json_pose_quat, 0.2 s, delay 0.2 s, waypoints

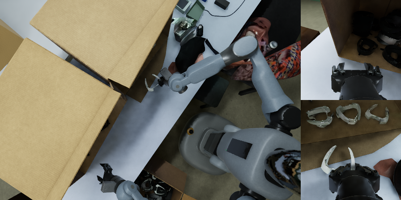R 589 -210 33, 38 -11 -92, -33 -95 -2, 14. L 653 463 147, 65 17 -74, 25 -97 -1, 69. Camera 509 59 1258, 6 -9 -99, -89 -45 -1
{"right": {"position": [0.589, -0.210, 0.033], "rotation": [0.023, 0.966, -0.164, 0.200], "gripper": 0.014}, "left": {"position": [0.653, 0.463, 0.147], "rotation": [0.048, -0.927, -0.118, -0.354], "gripper": 0.069}}

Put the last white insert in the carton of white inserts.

{"right": {"position": [0.593, -0.209, 0.058], "rotation": [0.020, 0.965, -0.160, 0.206], "gripper": 0.000}, "left": {"rotation": [0.049, -0.926, -0.120, -0.354], "gripper": 0.070}}
